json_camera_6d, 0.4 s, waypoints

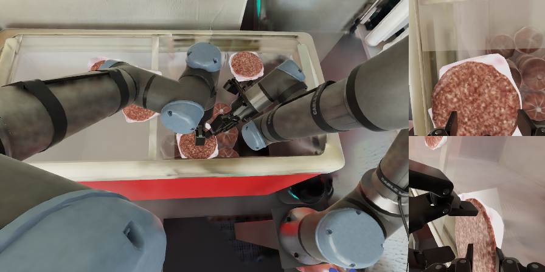R 19 -6 777, -73 56 38, 47 1 88, 26. L -21 -8 764, -6 51 86, -6 -86 51, 71. Camera 722, 7 -35 -93
{"right": {"position": [0.019, -0.006, 0.777], "rotation": [-0.495, -0.826, 0.269, 0.467, 0.008, 0.884], "gripper": 0.026}, "left": {"position": [-0.021, -0.008, 0.764], "rotation": [-0.996, 0.014, -0.084, -0.055, -0.858, 0.510], "gripper": 0.071}}

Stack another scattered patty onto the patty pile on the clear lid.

{"right": {"position": [0.017, -0.004, 0.775], "rotation": [-0.495, -0.824, 0.275, 0.473, 0.010, 0.881], "gripper": 0.026}, "left": {"position": [-0.051, -0.011, 0.768], "rotation": [-0.996, 0.018, -0.090, -0.058, -0.886, 0.461], "gripper": 0.070}}
